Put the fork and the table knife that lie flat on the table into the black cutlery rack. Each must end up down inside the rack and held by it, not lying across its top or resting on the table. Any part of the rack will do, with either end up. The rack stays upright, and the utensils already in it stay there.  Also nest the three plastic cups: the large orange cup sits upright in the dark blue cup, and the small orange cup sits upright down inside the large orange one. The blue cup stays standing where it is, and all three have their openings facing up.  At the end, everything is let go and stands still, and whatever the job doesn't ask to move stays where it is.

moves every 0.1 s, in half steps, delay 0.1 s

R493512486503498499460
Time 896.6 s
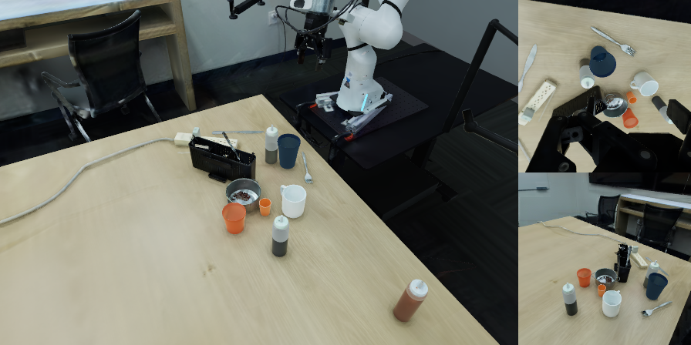C544 R540646517490596475554484417088e639569608

R488524470504498500460
R478538452504498500460
R476544447505498498460
R479542450504496497460
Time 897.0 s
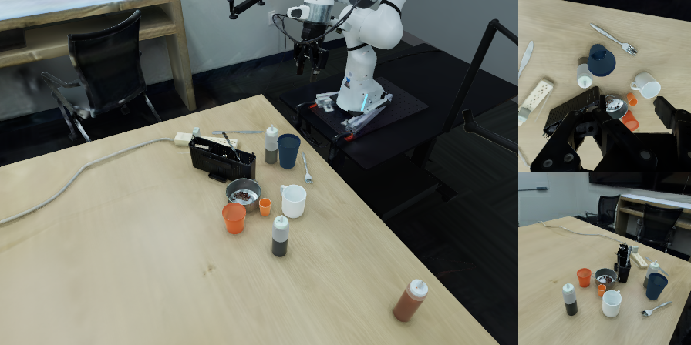C544 R538652511491597478555486418059e632564603

R479540450503496499467
R479542450503498499478
R485534462504498500488
R486530465
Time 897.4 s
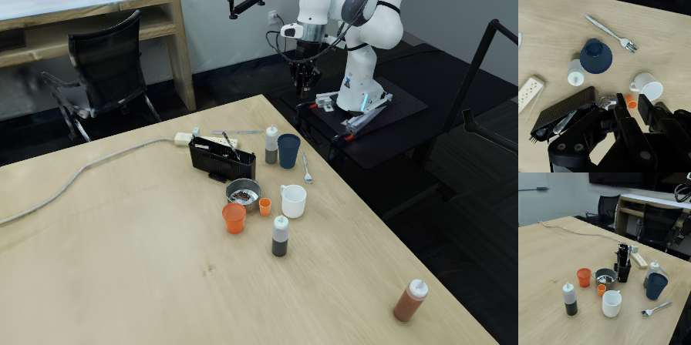C544 R534662501493598480557488419022e620557592

R486526469502498501500
R481538460504498500500
R477546450505498498500
R479538455
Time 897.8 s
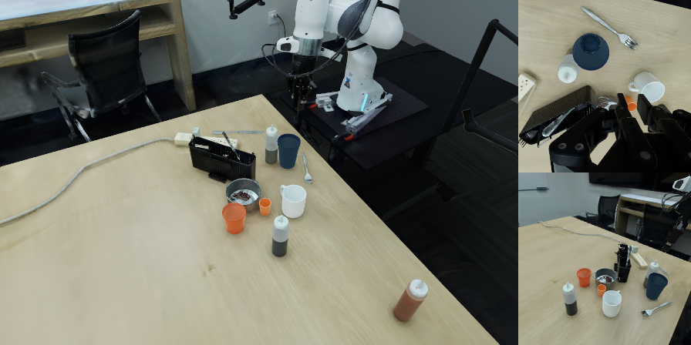C544 R531669494494598483558490419021e610555583

R477536459503498499500
R478536457504496500500
R474544446504498500500
R481530465
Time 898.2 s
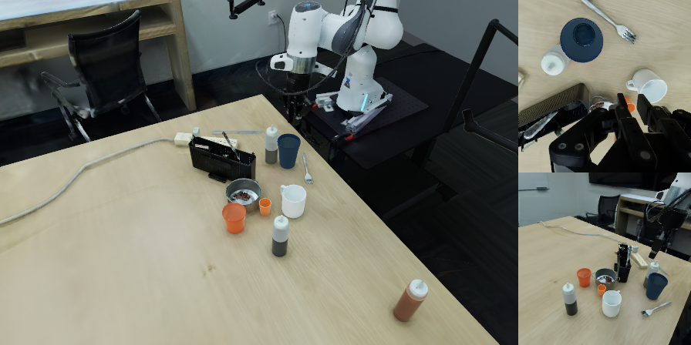C544 R527677484495599485560491420021e599555572

R482526467504498502500
R481528460504496500500
R476546442
R479534464503500499500
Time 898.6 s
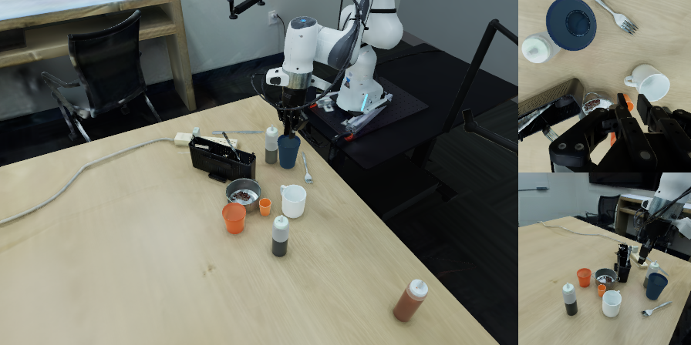C544 R524684476496599488561493421021e589557563

R482524467504498500500
R482524458
R476542442504498497500
R474546448
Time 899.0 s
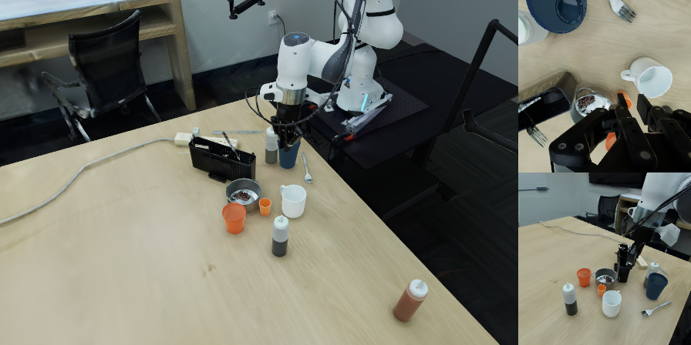C544 R520691468497599490562494422021e580561555

R477530454504498500500
R479526455
R478534452504498500500
R475544451504498500500
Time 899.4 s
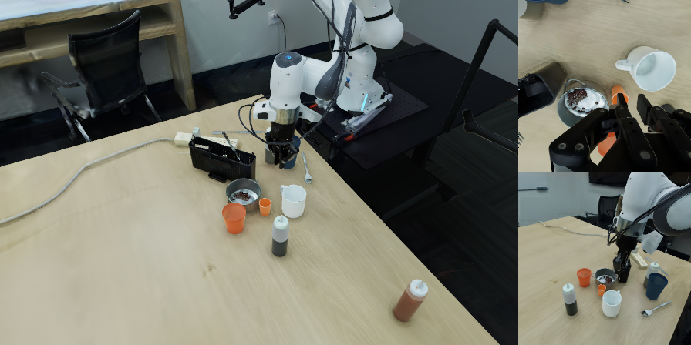C544 R516699458498600492563495422021e571568545

R475546451505498498500
R475544449505496498500
R477544459504496500500
R484542468506498501500
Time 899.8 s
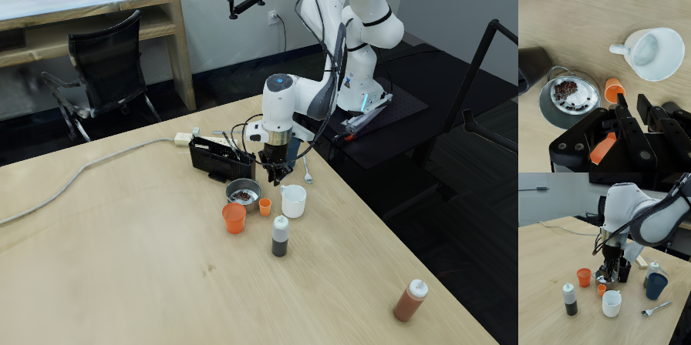C544 R512708448499600495565497424021e564578536

R490534478
R489524481504498500500
R489520486
R491514491
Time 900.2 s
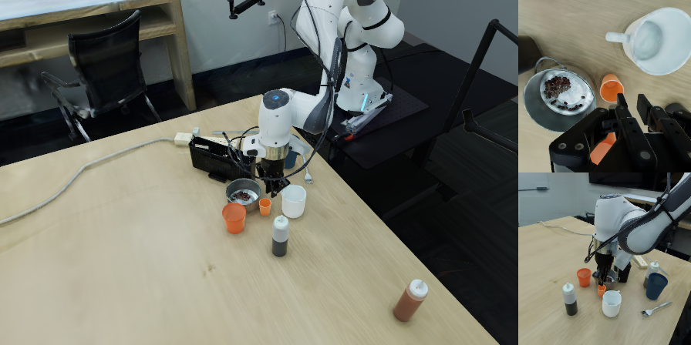C544 R510715443500600498566499424021e561585531

R496512494
R497510496502498501500
R497514496
R495516496
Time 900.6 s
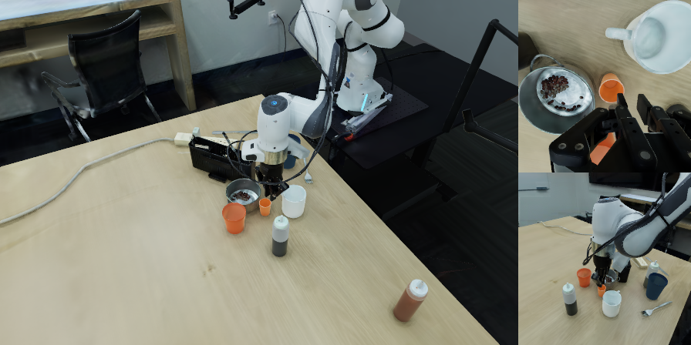C544 R510718443500600499566499425021e560587529

R495514497503498499500
R495512497
R497508496
hold
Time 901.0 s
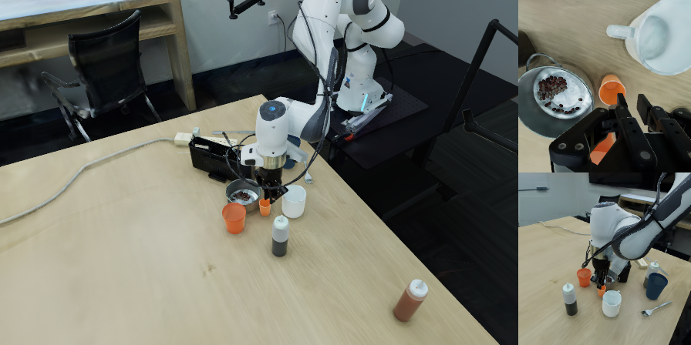C544 R509721442501600500567500426021e559590528

hold
hold
hold
hold
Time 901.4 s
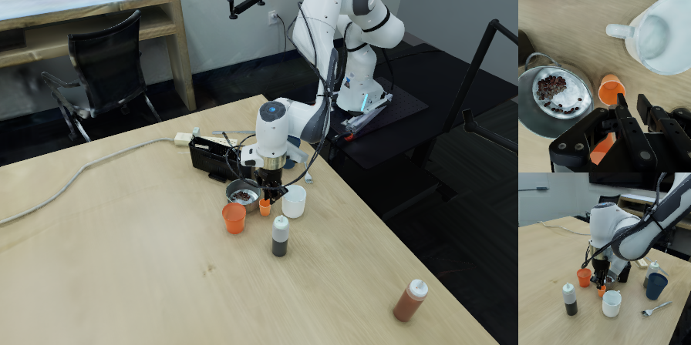C544 R509721442501600500567500426021e559590527

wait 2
R498514499
R500528500
R498540499
R498538499
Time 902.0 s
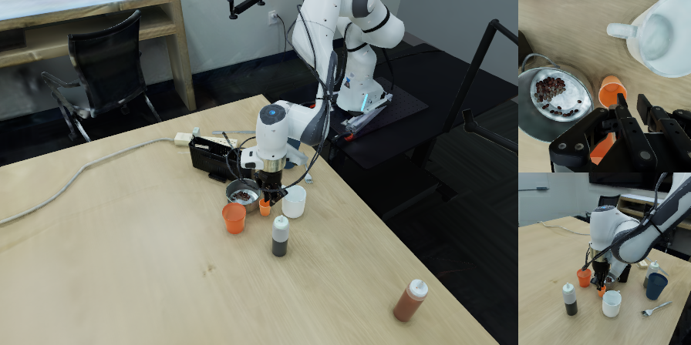C544 R509725442500600500567500426021e558592526

R498530499
R501526498
R499514497500500500479
R499504497500500500479
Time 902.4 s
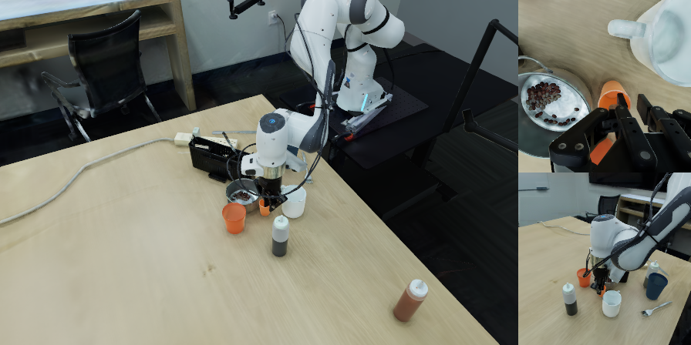C544 R509730442500600500567500426021e557595525

R498498499500500500482
R501498503500500500492
R502480501500498500493
R502460501500498500493
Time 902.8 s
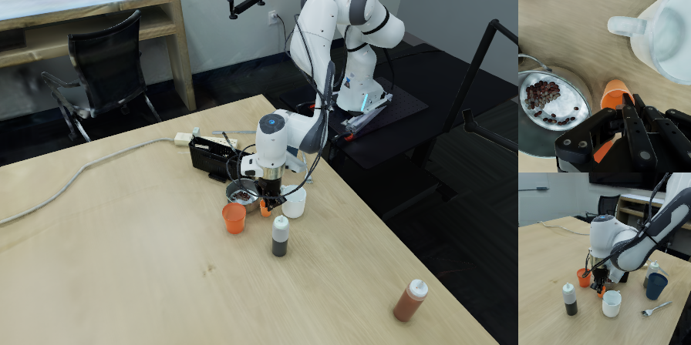C544 R509731442500600500567500426008e557596524

R500422500500494500493
R502404501501492498493
R500394496499490497493
R497396492499488497493
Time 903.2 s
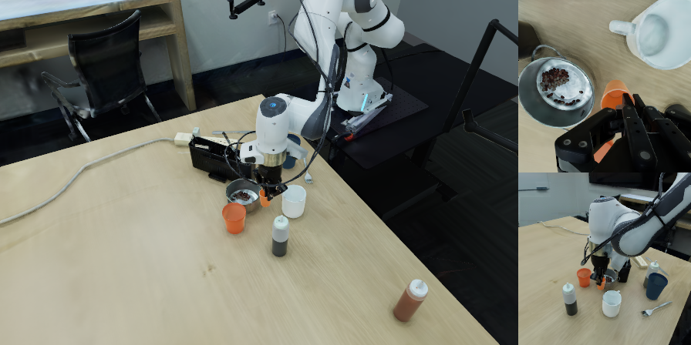C544 R508714441499600500571501429008e560588529

R493414481501488498493
R490428475501488498493
R487464467499488497493
R484488468499490497493
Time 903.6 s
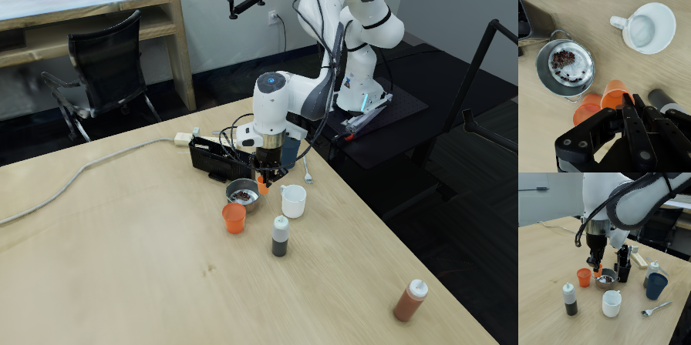C544 R506697437500600500577500436008e562583531

R475512464501488498493
R470518460500484500493
R459520465500474500493
R453520473501468498493
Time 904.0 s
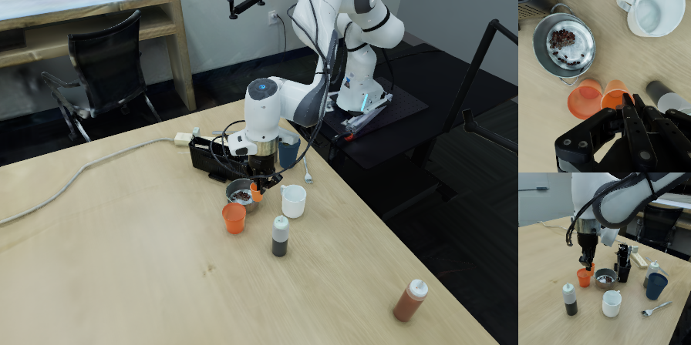C544 R501699430500600500584500445008e558591527

R452514489501472498493
R461510495499474497493
R473508501498478499493
R475508502500480500493
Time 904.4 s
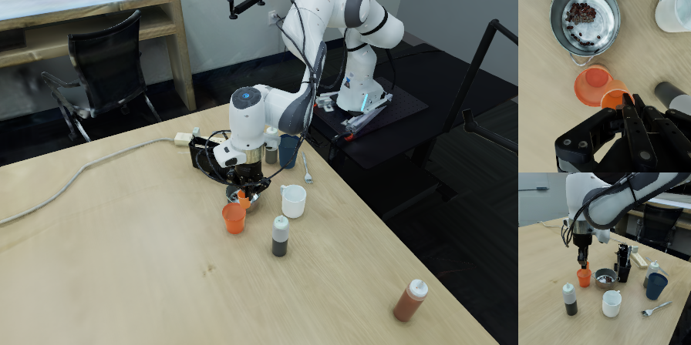C544 R492702428500600500593500464008e554599525

R475510502500480500493
R478508501501484498493
R479506501499486497493
R484504501498488499493
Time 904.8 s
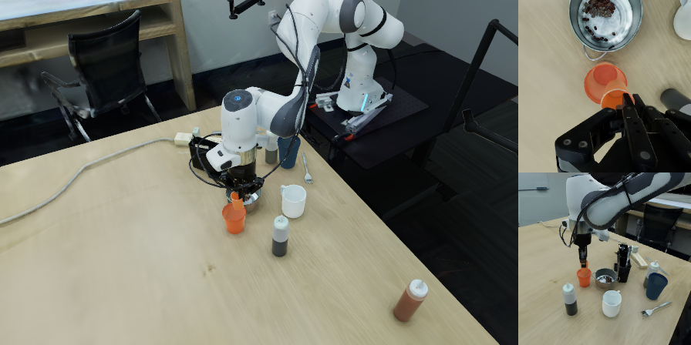C544 R487704429500600501597500476008e551603524

R489502499498492499493
R489504499500494500493
R489508499500492500493
R488510501500492500493
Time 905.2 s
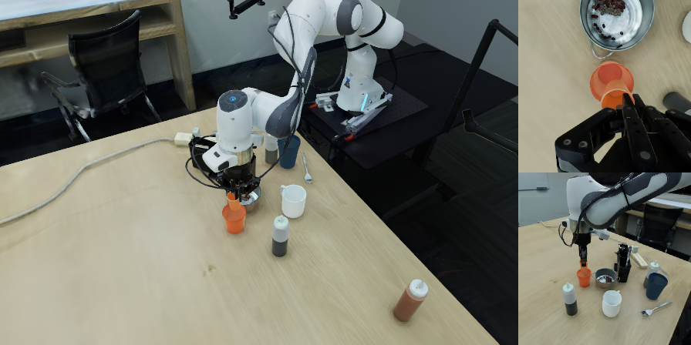C544 R485705429500600500598500483008e550605524

R491506500
R495500497
hold
hold
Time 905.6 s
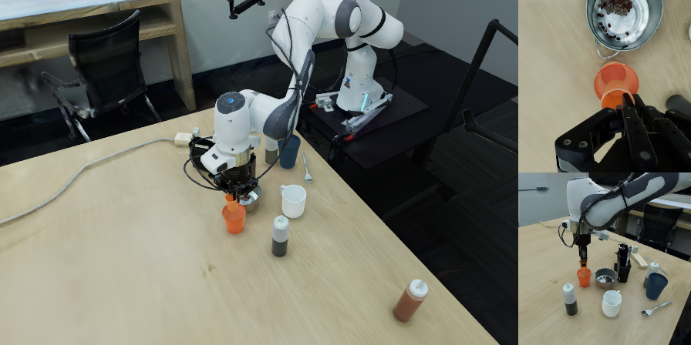C544 R484706430500600500599500485008e549606524

hold
hold
R496518500
R493538501
R491556500
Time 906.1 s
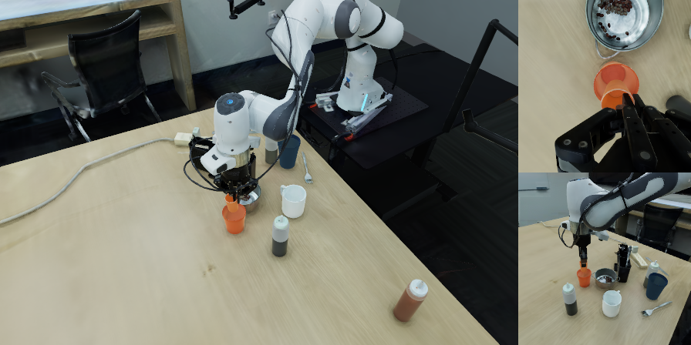C544 R483708430500600501599500485008e549608524

R492560498
R496556498
R496556498
R496548498
